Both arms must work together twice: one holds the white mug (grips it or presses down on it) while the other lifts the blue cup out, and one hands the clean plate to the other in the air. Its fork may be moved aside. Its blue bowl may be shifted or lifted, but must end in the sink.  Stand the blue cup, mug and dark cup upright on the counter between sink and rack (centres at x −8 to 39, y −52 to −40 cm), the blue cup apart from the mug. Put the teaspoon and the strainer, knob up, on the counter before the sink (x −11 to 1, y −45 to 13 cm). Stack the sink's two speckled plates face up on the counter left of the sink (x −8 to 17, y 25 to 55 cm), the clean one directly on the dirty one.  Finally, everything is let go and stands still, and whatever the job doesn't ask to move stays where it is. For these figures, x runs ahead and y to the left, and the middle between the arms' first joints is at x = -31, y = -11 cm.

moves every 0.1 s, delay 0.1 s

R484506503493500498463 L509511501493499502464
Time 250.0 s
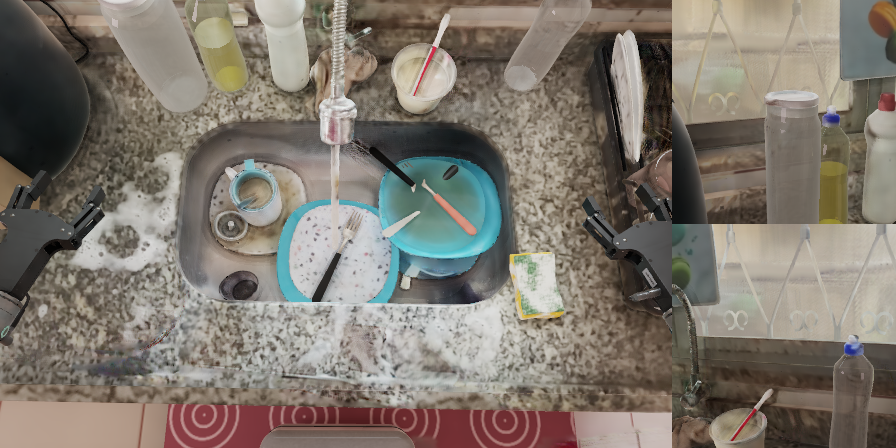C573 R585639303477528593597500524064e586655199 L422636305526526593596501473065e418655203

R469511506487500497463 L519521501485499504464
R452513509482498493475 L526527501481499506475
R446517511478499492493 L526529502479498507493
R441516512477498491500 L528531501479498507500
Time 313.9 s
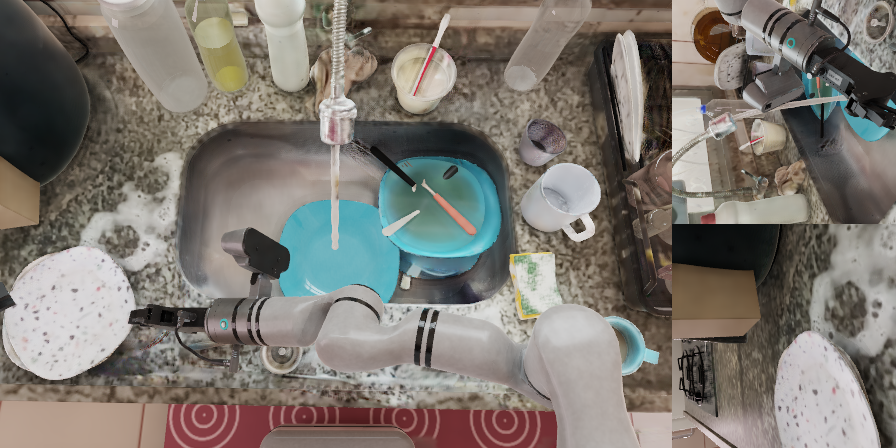C573 R433671270412547506546588492016e555619254 L408638273572537558471593476019e382608185

R525458504503500494500e516439509
R519468505504500495500
R510486502502499497500
R504496502
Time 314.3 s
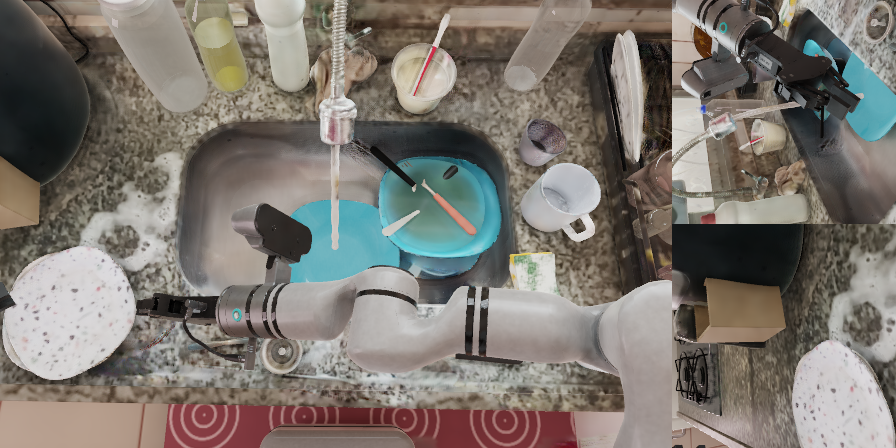C573 R441655271415552507552585495016e562598258 L408638273572537558471593476019e382608185

hold
hold
hold
hold
hold
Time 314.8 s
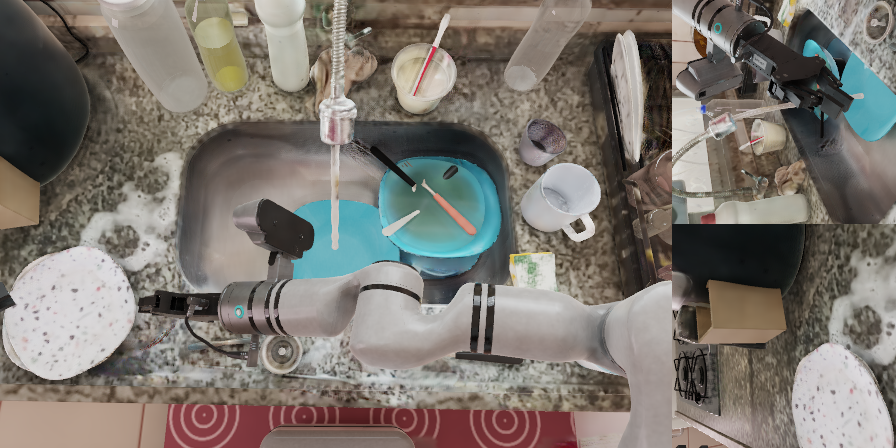C573 R442655271415553507552585495016e563598258 L408638273572537558471593476019e382608185

hold
hold
hold
hold
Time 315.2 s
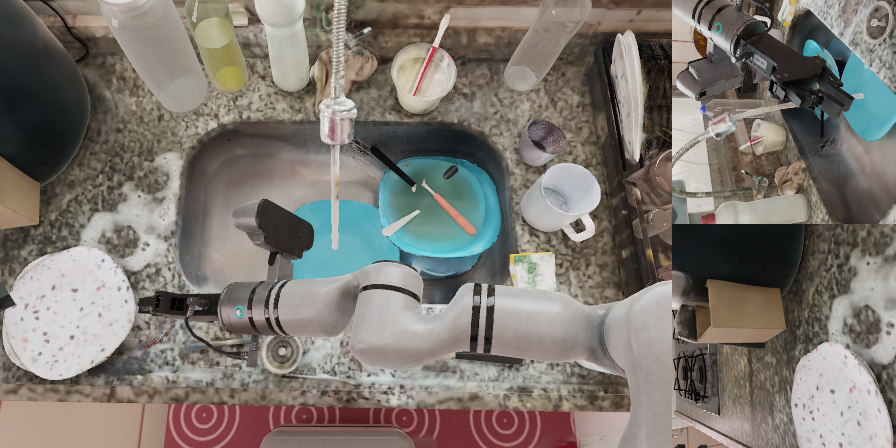C573 R442655271415553507553585495016e562598258 L408638273572537558471593476019e382608185

hold
hold
hold
hold
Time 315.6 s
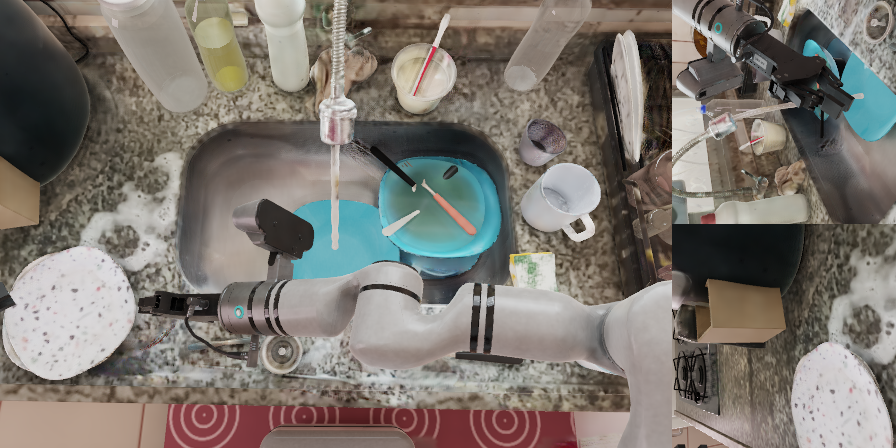C573 R442655271415553507553585495016e562598258 L408638273572537558471593476019e382608185

hold
hold
hold
hold
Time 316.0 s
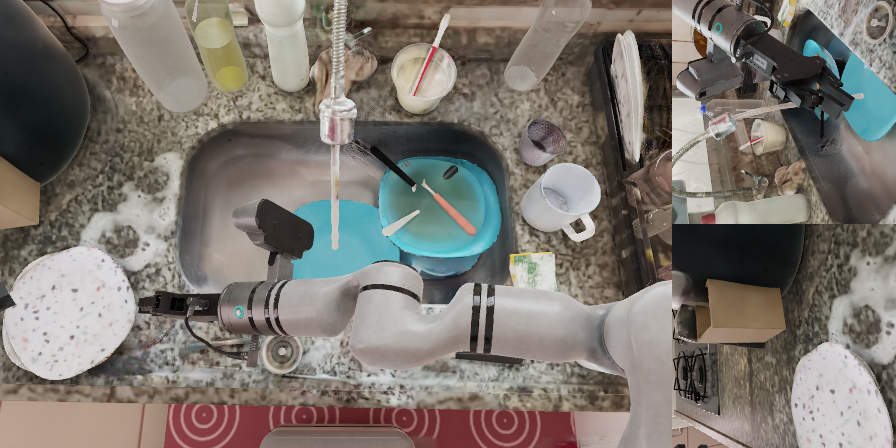C573 R442655271415553507553585495016e562598258 L408638273572537558471593476019e382608185

done
